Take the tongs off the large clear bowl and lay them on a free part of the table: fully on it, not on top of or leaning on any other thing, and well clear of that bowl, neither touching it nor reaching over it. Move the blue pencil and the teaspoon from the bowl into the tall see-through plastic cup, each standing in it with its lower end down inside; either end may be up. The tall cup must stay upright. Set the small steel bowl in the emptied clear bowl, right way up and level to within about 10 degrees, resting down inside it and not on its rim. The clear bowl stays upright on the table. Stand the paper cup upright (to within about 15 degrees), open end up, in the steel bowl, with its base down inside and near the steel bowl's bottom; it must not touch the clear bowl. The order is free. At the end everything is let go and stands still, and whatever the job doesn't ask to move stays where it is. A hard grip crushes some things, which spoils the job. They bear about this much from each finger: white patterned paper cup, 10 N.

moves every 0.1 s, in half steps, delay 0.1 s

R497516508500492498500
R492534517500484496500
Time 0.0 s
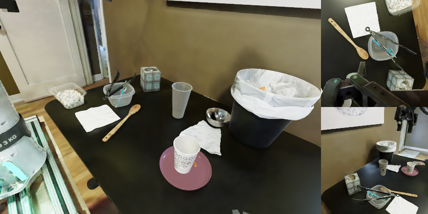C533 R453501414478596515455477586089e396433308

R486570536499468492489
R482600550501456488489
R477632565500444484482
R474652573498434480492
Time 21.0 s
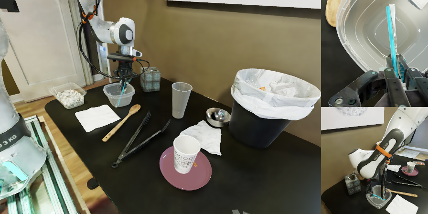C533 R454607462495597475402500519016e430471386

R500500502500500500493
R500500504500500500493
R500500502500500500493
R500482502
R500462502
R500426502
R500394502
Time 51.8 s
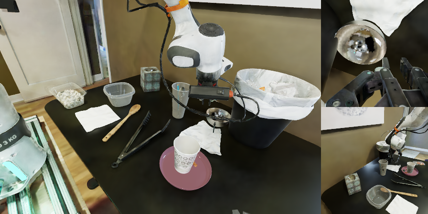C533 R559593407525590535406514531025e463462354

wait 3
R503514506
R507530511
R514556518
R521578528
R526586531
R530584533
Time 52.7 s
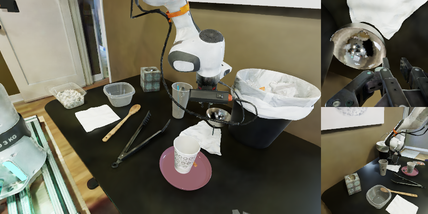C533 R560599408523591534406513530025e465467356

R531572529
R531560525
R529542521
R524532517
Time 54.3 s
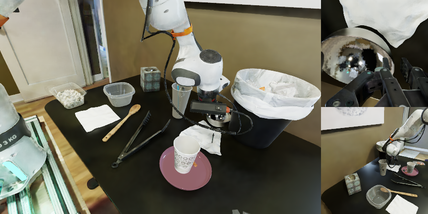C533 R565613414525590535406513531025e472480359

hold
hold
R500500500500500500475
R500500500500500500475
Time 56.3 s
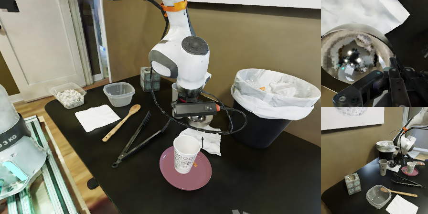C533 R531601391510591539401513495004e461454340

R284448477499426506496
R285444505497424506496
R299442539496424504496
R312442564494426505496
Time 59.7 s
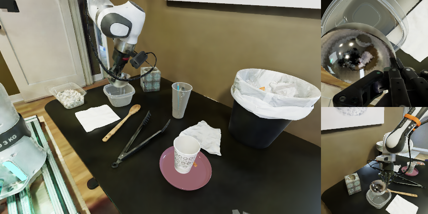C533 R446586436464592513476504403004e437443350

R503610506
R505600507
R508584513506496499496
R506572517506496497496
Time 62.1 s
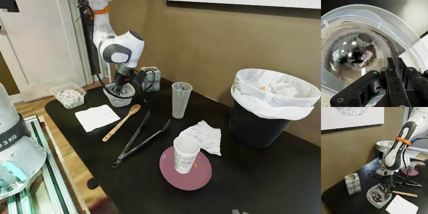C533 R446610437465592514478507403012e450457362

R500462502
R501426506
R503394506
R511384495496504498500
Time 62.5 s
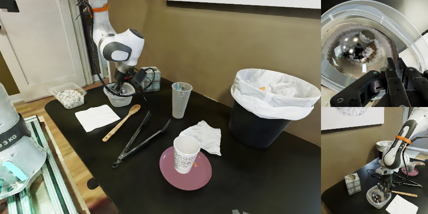C533 R446607439464592515479507403012e449455361

R520388484492508497500
R541418451480516486509
R559450419471524477509
R585478383460532466515
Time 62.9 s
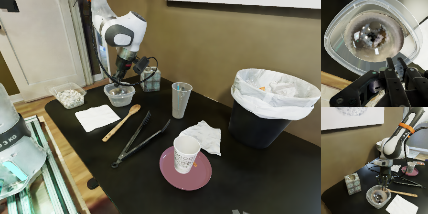C533 R450593439467593514475506403017e442448355

R599494366455538459508
R607496359453542455516
R609494359452544453509
R609492361452546453516
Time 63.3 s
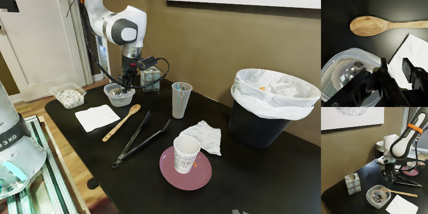C533 R466594423487599498459492409035e438444353

R609492363452546453509
R609492365454546453516
R611492366454546453509
R616492372454546451516
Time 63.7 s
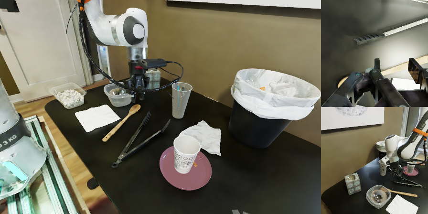C533 R483594403506597475439484423053e436444353

R621496377454544451509
R625500381452544449516
R627504383452544449508
R628506387454542449515
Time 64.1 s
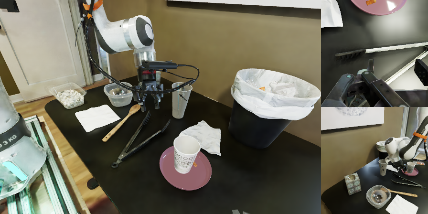C533 R499594383517586452420484442070e438446356

R626506391454540449508
R614504404459536454507
R603502418463530458500
R584498442470522465507
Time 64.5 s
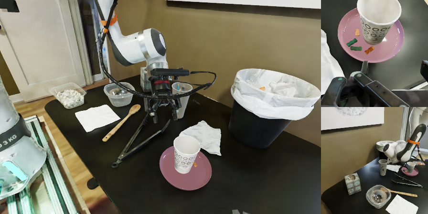C533 R513595368521572434409489460082e443453363

R567494456474516471507
R546490477483510478506
R531488488488506483500
R521484494492502487500
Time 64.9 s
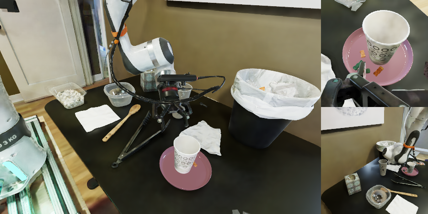C533 R521597360521561424405495470089e448461368

R517482494493502489500
R515482494493500489500
R515484492493500489500
R513488494495500491500
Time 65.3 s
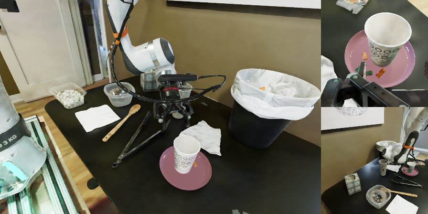C533 R523596360522559423404497471089e448462369

R508494497497500494500
R504498498
hold
hold
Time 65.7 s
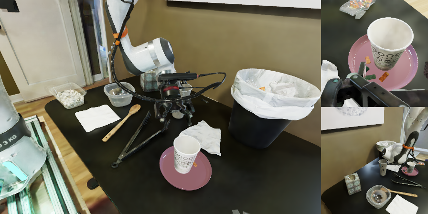C533 R524595360524557422404500471089e448462370

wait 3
R503510488
R505520475
R509532459
R510542450
R512548446
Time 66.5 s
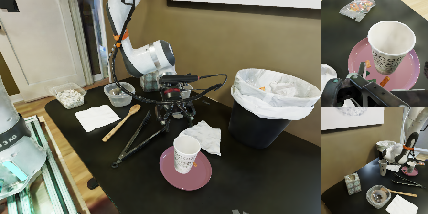C533 R525596356524555420404500471089e448463370

R510550445506500503500
R508548447506500503500
R508546449506500503500
R507544455506500501500
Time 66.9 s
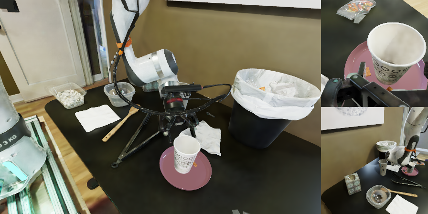C533 R528602349524555420404500471089e452466371

R505542459506500501500
R502536468508500501500
R499530474508500501500
R496522484508500503500
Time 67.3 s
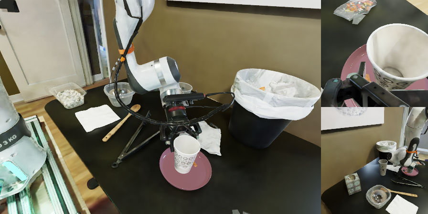C533 R530606343524555420404500471089e454469371

R493516491508500503500
R493512495506500503500
R492510497506500503500
R492510497506500503500
R492510497506500503500
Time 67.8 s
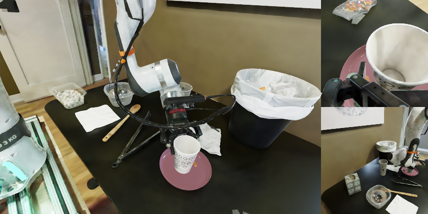C533 R530607342524555420404500471089e455470371

R494508497506500501500
R494504497
R496500498
R496496502
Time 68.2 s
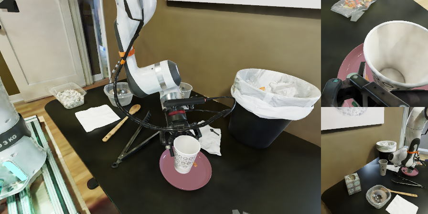C533 R530609341524557421404500470089e456470370

R496494504
R496494504
R496496502
hold
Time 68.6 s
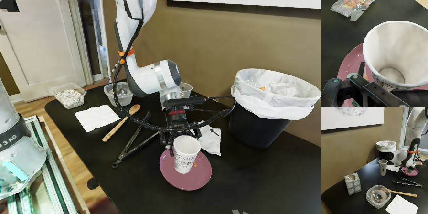C533 R529609341524557422404500471089e455469370

hold
hold
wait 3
R502500500500500500494
R502500500500500500494
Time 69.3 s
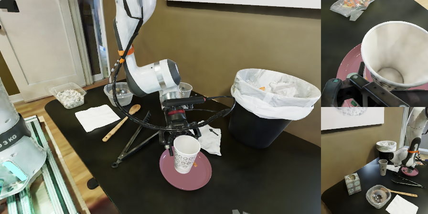C533 R529608341524558422404500471089e455469370

R502500502500500500495
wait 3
R502486502
R502470502
R502454500
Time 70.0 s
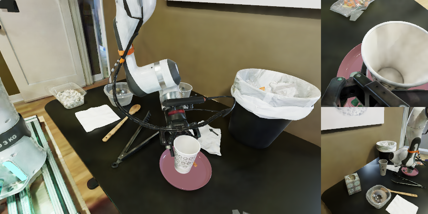C533 R529608341524558422404500471083e455468369

R498440496
R495414494
R493392493
R482372498
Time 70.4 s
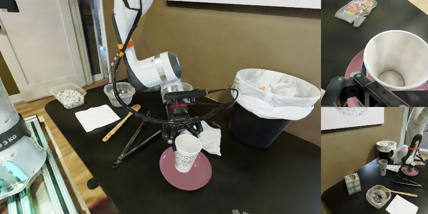C533 R530601342525558422404502471083e453463366

R472360505
R441380529499482506500
R415406552497464506500
R378444580496450504500
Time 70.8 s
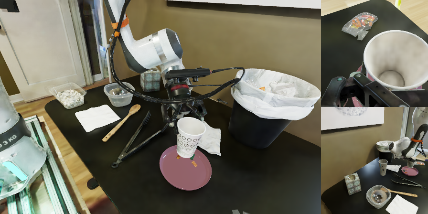C533 R529583345527558423405502468083e446452359

R352470596496442504500
R341482603496440502500
R343486603496438500500
R349484602498440500500
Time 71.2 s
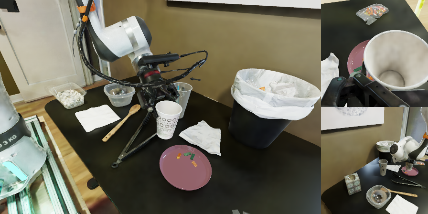C533 R510579361548558434419500442083e433443354

R355484601498440500500
R359482601498440498500
R361482601498440498500
R361484601498440498500
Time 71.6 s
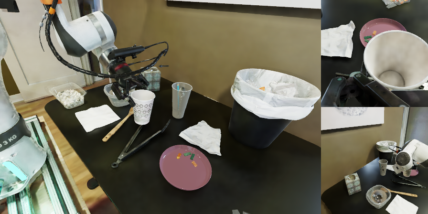C533 R491579377564559450438500421083e423439351

R363484602498440498500
R363486604498440496500
R365486606498440496500
R367488604498442496500
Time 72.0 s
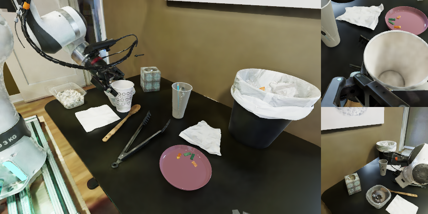C533 R467578397577559476470501405083e414437349

R369490604498442496500
R386492592496450496500
R399494584496456496500
R427496567496466498500
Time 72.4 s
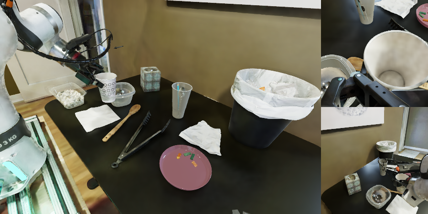C533 R447576412581558501499502400083e409437349

R446500555494474499500
R470504534494484499500
R482508520492492499500
R489510513492496499500
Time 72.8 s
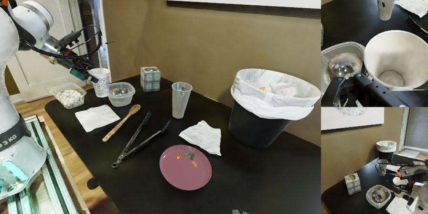C533 R439575418581557511511503401083e406437348

R491510509492496499500
R491512509494498499500
R491512507494498499500
R493510507
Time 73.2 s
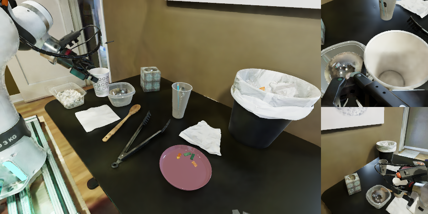C533 R439575419581557512513502401083e406437349

R498508504
R502504502
R504500498
R502498496
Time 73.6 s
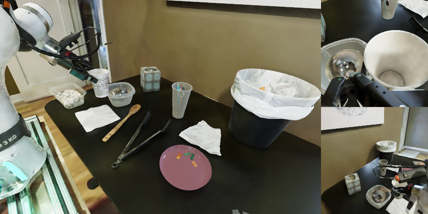C533 R438576420581557511514500401083e406438351

R502496496
R500496496
R500496496
R500496496
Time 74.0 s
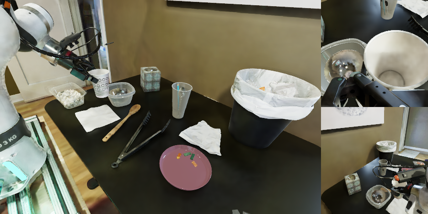C533 R438576420582557511513500401083e406438351

R500496498
R500496498
R500496498
R500496498
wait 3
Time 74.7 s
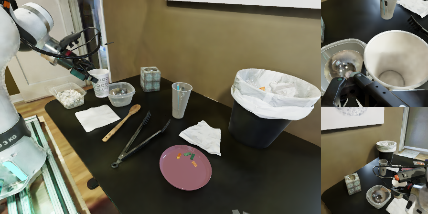C533 R438576420581557511513500401083e406438351

hold
R500500496
R500502496
R508500513
R514498531
R530496565502500502500
R543496598
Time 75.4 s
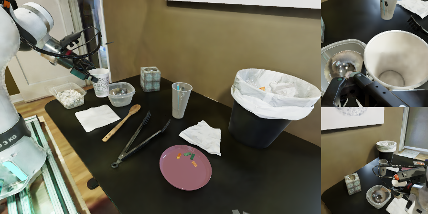C533 R439575421582557510513500401083e406438351

R554502623504500502500
R560512636
R555536631504498502500
R550556623
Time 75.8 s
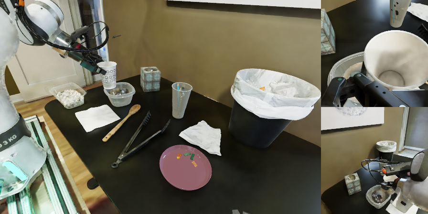C533 R445571434582556511512502401083e408440355

R538584598
R527602579
R517618556
R511624541
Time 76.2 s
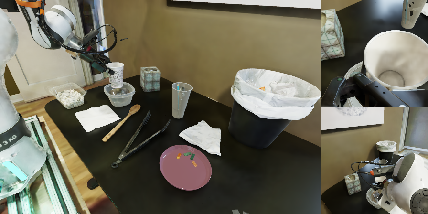C533 R450577445582556511512502401083e410446365

R508622531504500504500
R507616525506500503500
R507602525506500503500
R507590523506498503500
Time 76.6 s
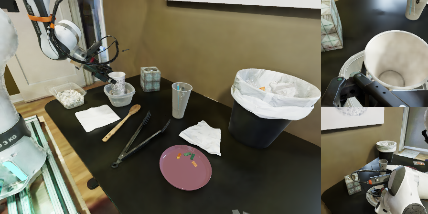C533 R451589447582556511512501401083e410453374

R505576524507498505500
R505564522507498505500
R504550520504498504500
R504540518504498504500
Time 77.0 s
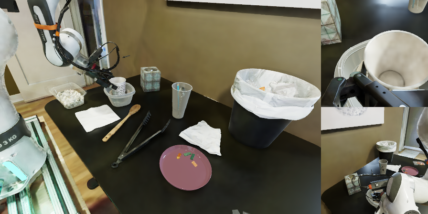C533 R451597448582556511512501401083e411458380

R504534518504498504500
R504530516504498504500
R504530516504498504500
R504530516504498504500
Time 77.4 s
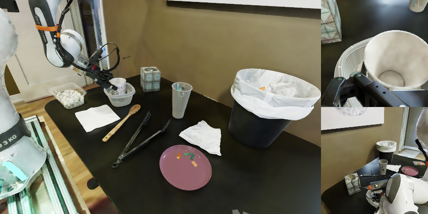C533 R451598448582556511513501401083e411460381

R503528512
R503522508
R502512504
R502504502
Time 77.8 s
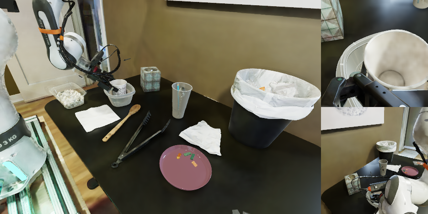C533 R451602450582557513513503401083e411462382

hold
R500496500
R498496498
R498496498
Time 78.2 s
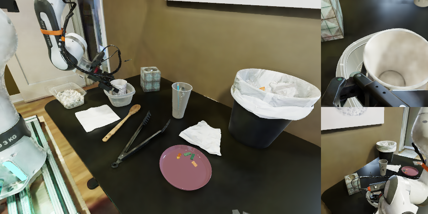C533 R452603450581557513513503401083e412462383

R498496498
R498496498
R498496498
R498496498
R498496498
R498496498
R500496498
R500496496
R502496496
R502496496
R502498496
R501498494
R501498494500502500506
R500498496500502500506
R500498498500500500505
hold
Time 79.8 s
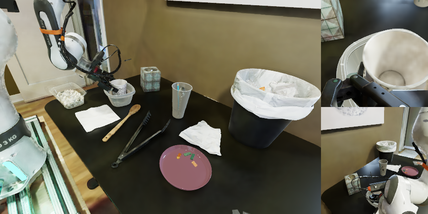C533 R452602450581557513513504401089e412462382

hold
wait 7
R488494497
R473486497
R453474493
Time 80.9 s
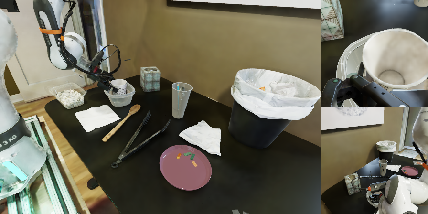C533 R451602450581557513514504401089e411461382

R440464487
R436448483
R435436481
R446414482
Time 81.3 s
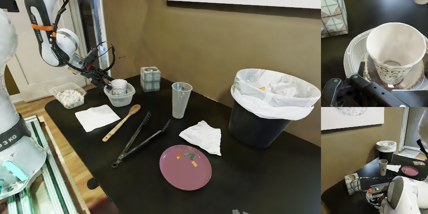C533 R443598450580558514514505401089e410458379

R456396483
R466394484
R472400483
R478422484
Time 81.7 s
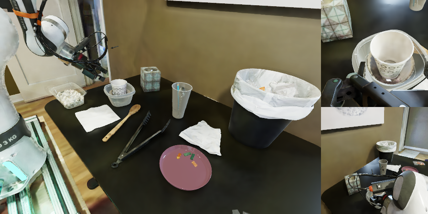C533 R436585449581557514513505401089e407451372

R482442484
R488468485
R492486487
R495496491
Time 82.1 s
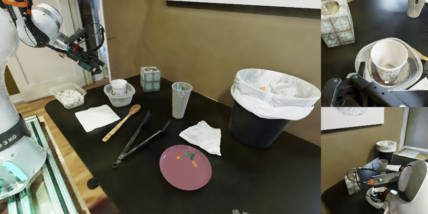C533 R434576448581557515514506401089e406446366

R493500493
R494498497
R496498500
hold
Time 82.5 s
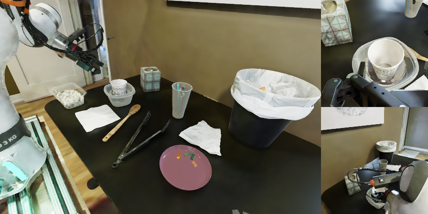C533 R433576447581557513513504401089e406446365

R502498504
R503498506
R503498506
R501500506
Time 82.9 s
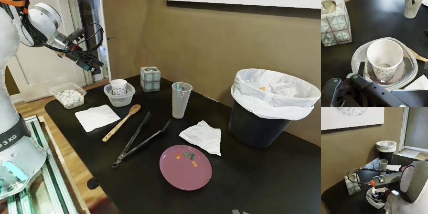C533 R433576446581557513513503401089e406446365

R498500504
R498502502
hold
hold
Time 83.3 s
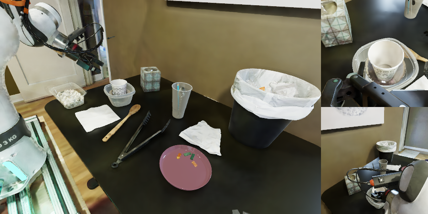C533 R434575447581557513513504401089e406446365

hold
hold
hold
hold
